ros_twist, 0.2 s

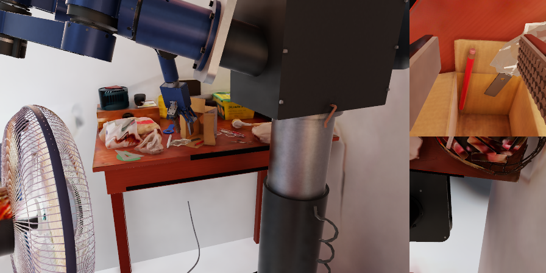R 333 -426 259, 2 1 -100, 0 -100 -1, 75. L 378 140 84, 21 -27 -94, 79 62 0, 46. Camera -552 466 405, 86 -38 -33, -40 -92 0

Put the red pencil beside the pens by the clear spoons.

right_twist: {linear: {x: 0.000, y: 0.000, z: 0.000}, angular: {x: 0.00, y: 0.00, z: 0.00}}
right_gripper: {position: 0.075}
left_twist: {linear: {x: 0.119, y: -0.172, z: -0.076}, angular: {x: 0.02, y: 0.00, z: -0.76}}
left_gripper: {position: 0.021}
